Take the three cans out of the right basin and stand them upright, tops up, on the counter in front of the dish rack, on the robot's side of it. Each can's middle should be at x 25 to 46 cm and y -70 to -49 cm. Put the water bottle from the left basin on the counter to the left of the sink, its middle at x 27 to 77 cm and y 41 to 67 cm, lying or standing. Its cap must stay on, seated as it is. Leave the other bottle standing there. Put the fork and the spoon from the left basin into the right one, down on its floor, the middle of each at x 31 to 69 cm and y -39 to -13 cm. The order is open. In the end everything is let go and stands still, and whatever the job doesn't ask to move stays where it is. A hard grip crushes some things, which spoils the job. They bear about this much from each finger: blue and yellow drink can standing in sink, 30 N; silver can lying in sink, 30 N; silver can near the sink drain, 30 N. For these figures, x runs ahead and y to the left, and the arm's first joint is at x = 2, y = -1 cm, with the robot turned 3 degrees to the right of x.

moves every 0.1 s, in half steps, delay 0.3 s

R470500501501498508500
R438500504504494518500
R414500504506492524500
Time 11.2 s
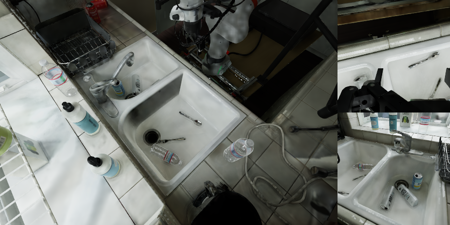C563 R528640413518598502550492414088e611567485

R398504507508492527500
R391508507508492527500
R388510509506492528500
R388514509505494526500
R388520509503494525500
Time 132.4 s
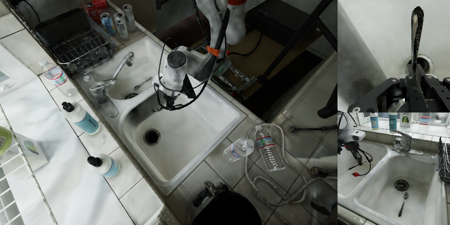C563 R496684359490599501528504404008e559553438

R472438622507486506492
R486458594506490504492
R487468592505490502492
R485474597504490498492
R476476607504488498492
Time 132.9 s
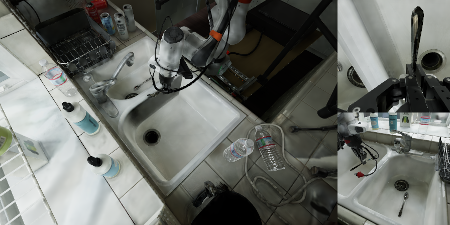C563 R489673376487599502536507407008e573550446

R481480590504492498492
R482488592503492497492
R483496593502490495492
R479500604504488494492
R486500585502490495492
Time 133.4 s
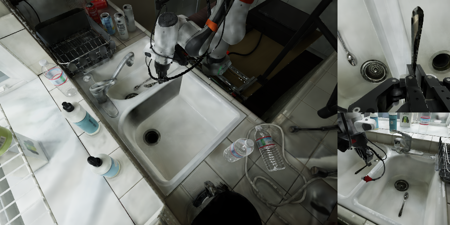C563 R484670389487599502543507410008e578550450

R486508585501490493492
R484514586503490492492
R480522597502488490492
R486518576503492492492
R484534571502492490492
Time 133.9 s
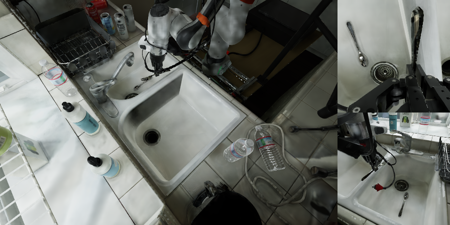C563 R478671403491600501550506414008e577550452

R482550567502492490492
R478562572502490490492
R470578564500492491492
R467590554499494494492
R467598543500494496492
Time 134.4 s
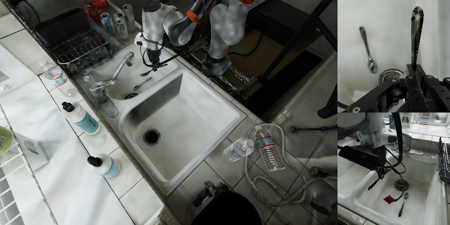C563 R475677415496600502555503416008e570550452

R476574529
R476574520
R475576513
R471586513
R476570515
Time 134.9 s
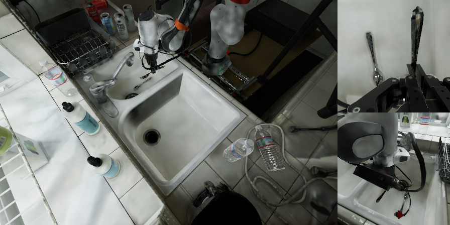C563 R471691421499600501557501418008e558551449

R474576516
R473580514
R471590513
R475572513
R475570513
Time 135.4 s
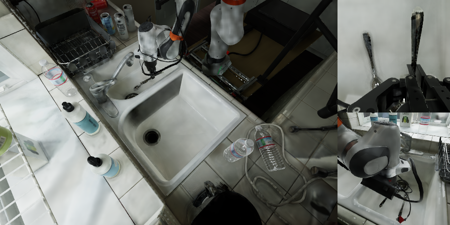C563 R469704421499600501557501418008e545555446

R477564513
R478558514
R480554514
R482546515
R484530514
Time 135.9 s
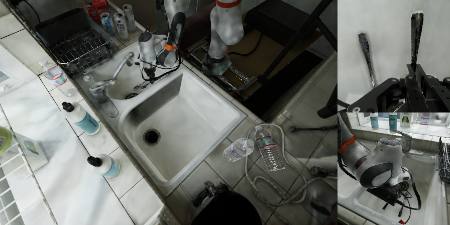C563 R467717421500600500556501417008e533560442

R486524513
R488520512
R490520511
R491522513
R492522512
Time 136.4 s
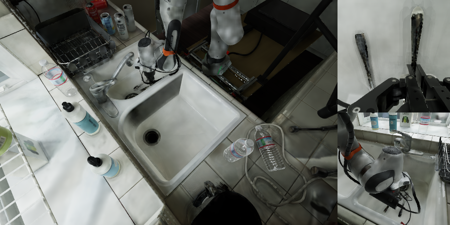C563 R466724421500600501556500417008e527565441

R492522512
R492516512
R491510513
R490504511
R492502510
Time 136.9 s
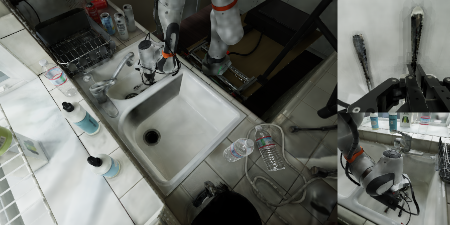C563 R466727421500600501556500417008e524567440

R492500510
R494500511
R496500511
R497502508
hold
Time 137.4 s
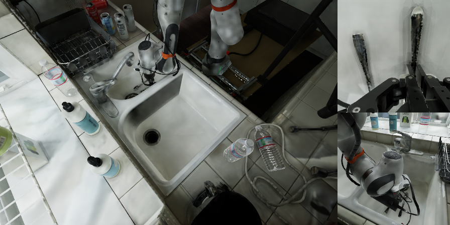C563 R465728422499600501557501418008e524567440

hold
hold
hold
hold
hold
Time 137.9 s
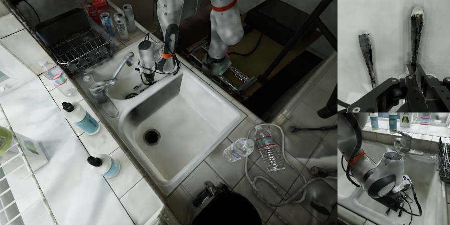C563 R464728423499600502558502419008e523567440

R501498497500500500522
R502498499500500500522
R502498499500502500521
R502498499500502500513
hold
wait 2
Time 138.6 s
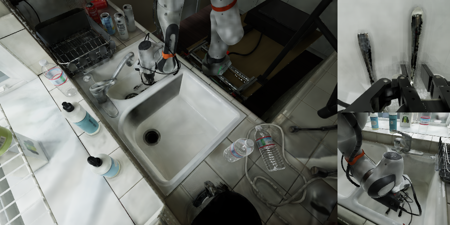C563 R464728422499600502558502419030e523567440

hold
hold
hold
hold
hold
R501474502
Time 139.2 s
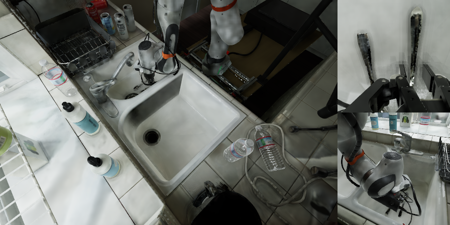C563 R464728422499600502557502418030e525566440

R503448501
R510410507
R524382515
R538362527
R551354534
R559354539
R563356542
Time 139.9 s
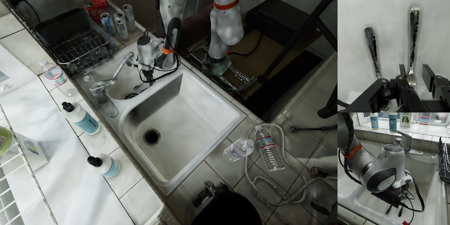C563 R464713423497600502557503418030e536560444

R552396533
R540436526498494496500
R530472517498494496500
R521496512500494496500
R516502510499494494500
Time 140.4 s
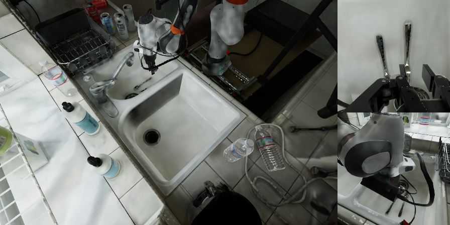C563 R469693427497600502555503417030e555552449

R511502510499494494500
R508500507500496496500
R503498503
R503496497
R501496493
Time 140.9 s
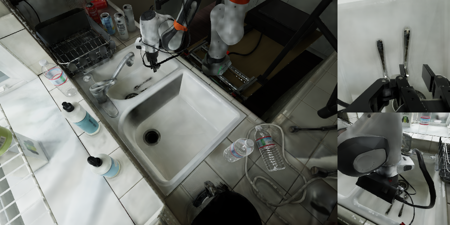C563 R472693430499600502557503418030e559551451

R499496494
R498496496
hold
hold
hold
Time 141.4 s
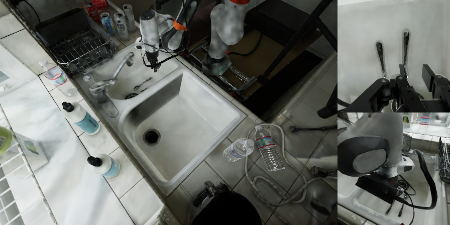C563 R472693429499600502558502418030e559551451

hold
hold
hold
hold
hold
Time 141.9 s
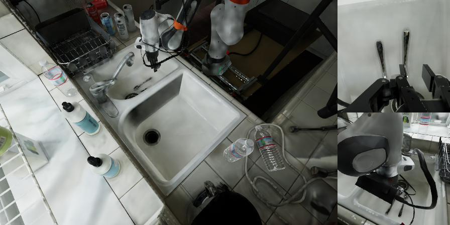C563 R472693429499600502558502418030e559551451

hold
hold
hold
hold
hold
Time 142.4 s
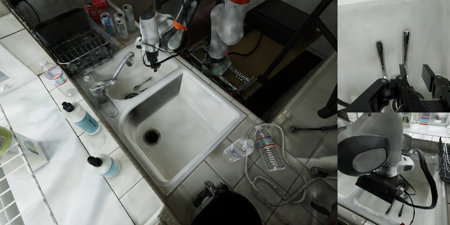C563 R472693429499600502558502418030e559551451

hold
hold
hold
hold
hold
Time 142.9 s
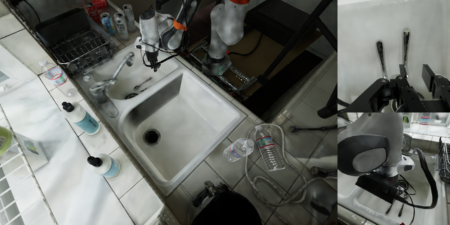C563 R472692429499600502558502418030e559551451

done
